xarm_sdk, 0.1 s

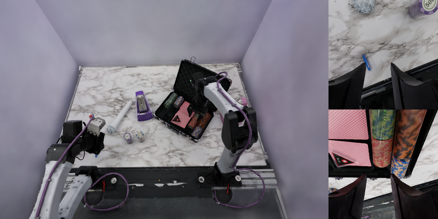R 299 -202 102, 5 -1 -100, -55 -83 -2, 39. L 153 277 115, 52 -23 -82, -41 -91 0, 40. Camera -124 -47 905, 50 1 -86, -2 -100 -2
right.set_servo_cartesian([298.6, -202.4, 101.7, -179.1, -2.5, -33.7])
right.set_gripper_position(390)
left.set_servo_cartesian([152.7, 276.7, 114.5, 179.8, -34.7, -24.0])
left.set_gripper_position(405)

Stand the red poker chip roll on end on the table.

right.set_servo_cartesian([295.2, -202.8, 85.9, -180.8, 1.6, -35.0])
right.set_gripper_position(391)
left.set_servo_cartesian([152.5, 276.9, 114.1, 179.9, -34.6, -24.0])
left.set_gripper_position(401)
